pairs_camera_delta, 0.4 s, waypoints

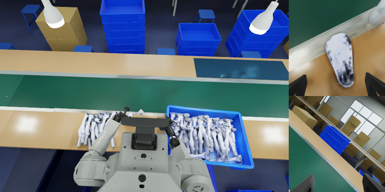R 140 165 1263, -41 -82 41, 75 -55 -35, 61. L -167 198 1540, 27 4 96, 86 43 -26, 75. Camera 1460, 0 -54 -84

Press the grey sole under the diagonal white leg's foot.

R: position x=+0 y=+0 z=+0 rotation rx=+0.5 ry=+0.5 rz=-0.4 grip=+1 | L: position x=+10 y=-6 z=+6 rotation rx=+0.7 ry=+0.3 rz=+0.1 grip=+1
